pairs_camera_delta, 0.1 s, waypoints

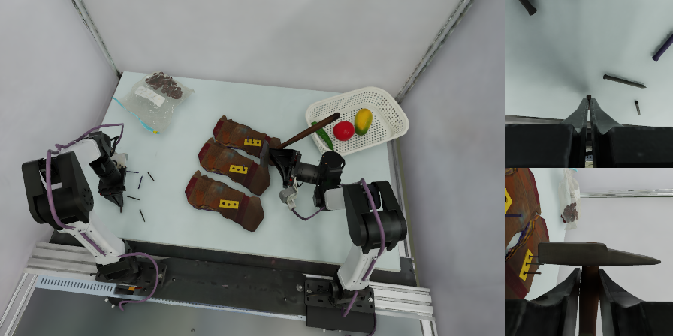R 61 -40 919, -96 -22 15, -2 -48 -88, 20. L -438 111 982, -1 57 82, 99 -10 9, 2. Camera 955, 2 -46 -89

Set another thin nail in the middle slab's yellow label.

R: position x=+0 y=+0 z=+1 rotation rx=-0.1 ry=-0.2 rz=+0.0 grip=-20 | L: position x=+41 y=-61 z=-17 rotation rx=+19.5 ry=+1.8 rz=+7.3 grip=-2
